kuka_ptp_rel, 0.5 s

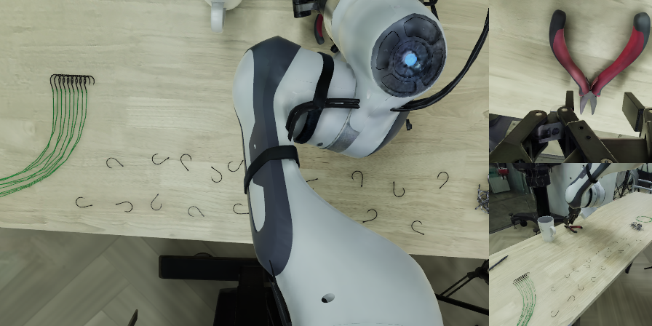R joints -14 68 6 -70 6 160 -29, 809 -128 28, 38 6 -92, -18 98 -1, 54. Camera 645 -10 751, -15 2 -99, 1 -100 -2

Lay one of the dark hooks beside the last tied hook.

PTP_REL {A1 0.37, A2 -8.59, A3 -0.55, A4 -14.83, A5 -1.11, A6 3.05, A7 -0.37}
GRIP(54.0)
